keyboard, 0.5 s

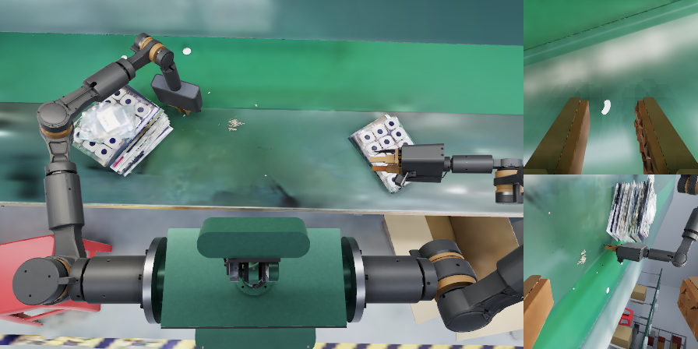R 295 856 324, -92 37 13, -37 -93 5, 48. L -244 1097 602, 0 100 0, 95 0 -31, 18. Camera 1122, 1 94 33, 100 -1 0

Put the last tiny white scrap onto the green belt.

R> x1 L> a3 f2 s3 e1
